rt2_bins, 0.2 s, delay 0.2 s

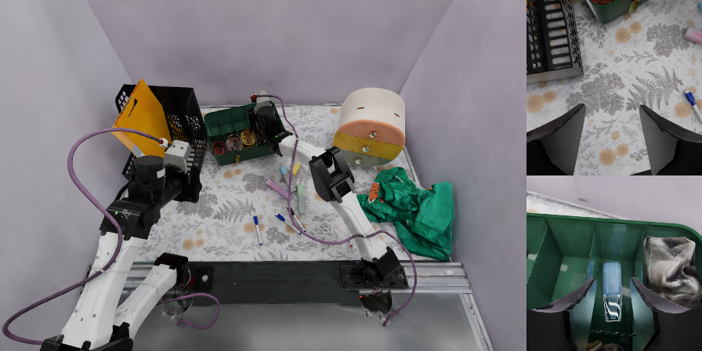R 619 69 81, 91 33 -23, 35 -94 1, 36. L 228 250 221, 78 -21 -59, -26 -96 0, 58. Camera -129 24 849, 52 2 -86, 0 -100 -2

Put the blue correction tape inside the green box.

0 128 128 128 128 127 128 153 128 128 128 128 128 128 93
